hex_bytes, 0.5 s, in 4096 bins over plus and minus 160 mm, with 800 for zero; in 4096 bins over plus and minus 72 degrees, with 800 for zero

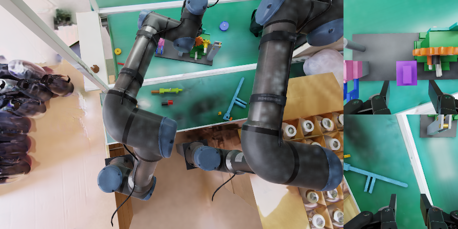R 464 616 411, -1 100 0, 13 0 99, 33. L 141 771 549, 4 96 27, 99 0 -13, 53. Camera 994, 8 99 15, 100 -8 0

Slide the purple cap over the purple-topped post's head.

8008008008008008009E680680298E800800800667
